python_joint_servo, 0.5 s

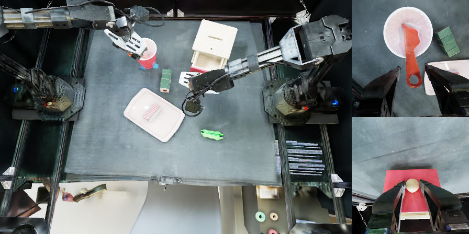R joints 4 16 19 -29 69 -54, 75 -116 57, 46 -14 -88, 30 95 0, 24. L joints 18 -5 22 9 64 -42, 131 148 153, 17 -11 -98, -56 -83 0, 40. Camera -318 -24 836, 29 1 -96, 2 -100 -1
right.servo_j([0.068, 0.281, 0.325, -0.503, 1.196, -0.934])
right.gripper.move(0.024)
left.servo_j([0.309, -0.086, 0.378, 0.155, 1.117, -0.736])
left.gripper.move(0.040)

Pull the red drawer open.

right.servo_j([0.122, 0.309, 0.276, -0.471, 1.233, -0.905])
right.gripper.move(0.044)
left.servo_j([0.380, 0.011, 0.078, 0.013, 1.412, -0.870])
left.gripper.move(0.056)
